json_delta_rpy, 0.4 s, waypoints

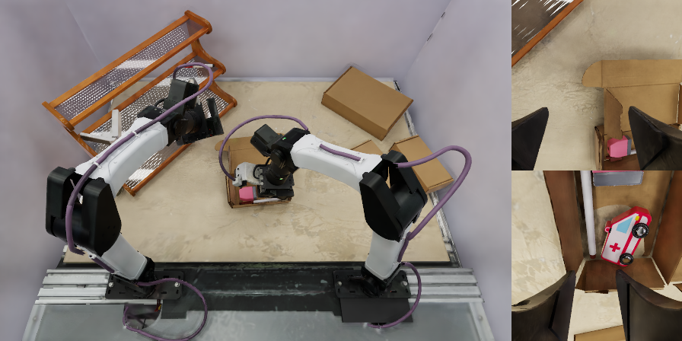R 258 -67 62, -2 18 -98, 100 8 0, 44. L 402 154 152, 62 -15 -77, 11 -95 28, 86. Camera -114 13 861, 48 -1 -88, 0 -100 1

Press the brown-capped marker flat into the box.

{"right": {"position": {"x": -11.0, "y": 8.6, "z": 24.6}, "rotation": {"roll": 2.6, "pitch": 0.7, "yaw": 1.5}, "grip": 0.50}, "left": {"position": {"x": 0.0, "y": -0.2, "z": 0.1}}}
